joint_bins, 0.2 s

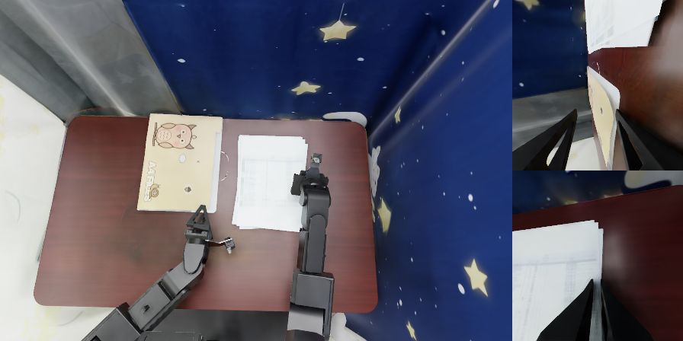R joints -14 8 -4 -85 -15 1 59, 506 -264 20, 65 7 -76, -4 -99 -13, 11. L joints -3 -12 -43 102 -74 -13 -42, 370 40 39, 96 -6 -26, -26 2 -96, 58. Camera 211 -120 1078, 27 1 -96, 3 -100 0

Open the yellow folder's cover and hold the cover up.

128 128 128 128 128 128 128 5 128 128 128 128 128 128 128 147
